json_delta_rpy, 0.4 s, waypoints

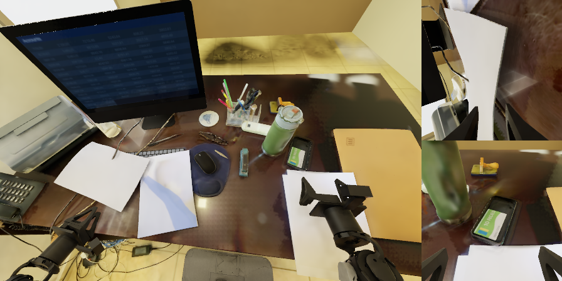R 447 -259 117, 94 -2 -34, -1 -100 1, 89. L 312 468 54, 86 -7 -50, -49 12 -86, 27. Camera 301 18 586, 51 12 -85, 9 -99 -8

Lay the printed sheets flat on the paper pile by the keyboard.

{"left": {"position": {"x": 38.9, "y": 8.2, "z": -21.5}, "rotation": {"roll": 0.0, "pitch": -3.0, "yaw": 6.1}, "grip": 0.31}}
